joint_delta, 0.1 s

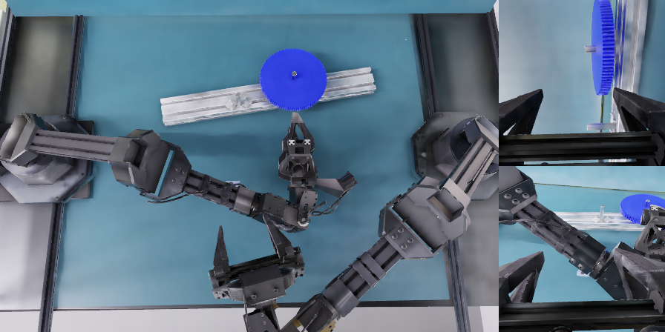R joints 41 54 -54 -70 115 99, -184 22 206, 93 24 -28, 26 -97 0, 72. L joints -18 65 -41 83 103 -24, 48 -85 94, 100 -1 -2, -2 0 -100, 72. Camera -296 15 954, 28 0 -96, 0 -100 0

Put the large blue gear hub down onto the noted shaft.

R500501495499502498501 L500500500499500500501
